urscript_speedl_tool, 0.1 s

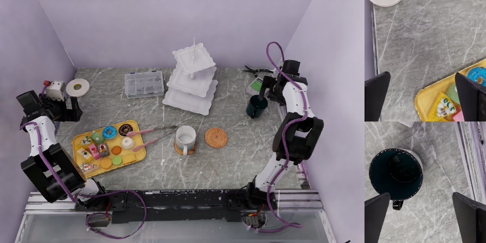R 429 807 605, 16 85 50, 96 -1 -30, 90. L -457 784 519, 8 59 81, 100 -1 -10, 90. Camera 944, 2 86 52, 100 -2 0

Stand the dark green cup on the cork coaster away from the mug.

speedl(in_tool([0.000, 0.000, 0.000, 0.00, 0.00, 0.00]), a=5) # right
rq_move(0) # right
speedl(in_tool([0.000, 0.000, 0.000, 0.00, 0.00, 0.00]), a=5) # left
rq_move(2) # left
